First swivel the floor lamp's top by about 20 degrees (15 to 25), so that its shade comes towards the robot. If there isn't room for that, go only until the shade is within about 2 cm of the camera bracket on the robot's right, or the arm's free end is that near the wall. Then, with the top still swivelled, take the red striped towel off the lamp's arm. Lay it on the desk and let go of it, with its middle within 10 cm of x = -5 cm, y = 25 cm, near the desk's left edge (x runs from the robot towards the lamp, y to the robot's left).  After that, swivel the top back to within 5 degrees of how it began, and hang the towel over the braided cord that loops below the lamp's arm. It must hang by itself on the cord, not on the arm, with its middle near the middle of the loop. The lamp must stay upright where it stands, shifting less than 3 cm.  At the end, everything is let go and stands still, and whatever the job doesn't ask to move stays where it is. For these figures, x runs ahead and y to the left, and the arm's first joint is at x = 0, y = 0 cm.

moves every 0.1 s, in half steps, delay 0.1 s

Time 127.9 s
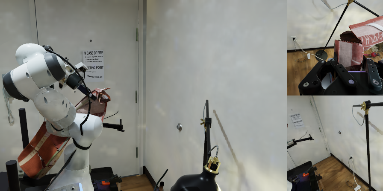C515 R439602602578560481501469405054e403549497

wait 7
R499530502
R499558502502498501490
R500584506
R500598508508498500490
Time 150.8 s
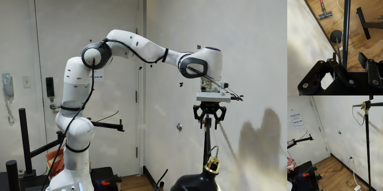C515 R572618542500600500402500519058e452538548

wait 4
R498518501
R500534500
R500552500
R502566499
R502554499500498500460
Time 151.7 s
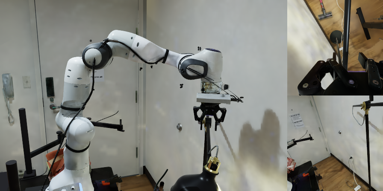C515 R572621542499600500402499519058e452538548

R502538499502498499460
R502520499501498498460
R501512498503498497460
R499510498501498498466
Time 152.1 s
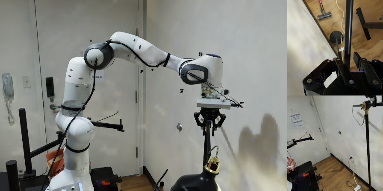C515 R572625542498600499402499520030e454539549

R499510498501498498476
R499510498501498498485
R499510498502498499485
R498510499502498499485
